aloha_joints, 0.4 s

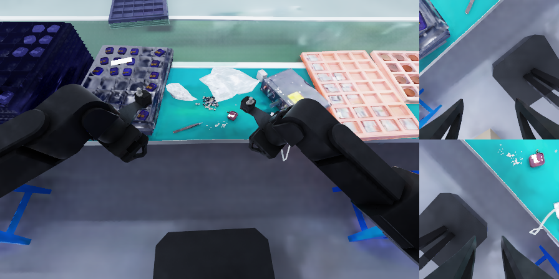R joints -17 29 37 -115 -35 -1 88, 456 -116 166, 24 25 -94, 71 -71 0, 31. L joints 33 -48 -54 121 52 18 -88, 444 196 202, 13 -11 -98, -64 -76 0, 63. Torso joints 11. Base. Camera 221 22 603, 50 -3 -87, -5 -100 1
[0.578, -0.843, -0.942, 2.116, 0.908, 0.321, -1.537, 0.63, -0.300, 0.504, 0.654, -2.010, -0.606, -0.026, 1.536, 0.31, 0.011, 0.000, 0.000, 0.000]

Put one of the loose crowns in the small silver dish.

[0.578, -0.843, -0.942, 2.116, 0.908, 0.321, -1.537, 0.63, -0.300, 0.504, 0.654, -2.010, -0.606, -0.026, 1.536, 0.31, 0.011, 0.020, -0.002, 0.000]
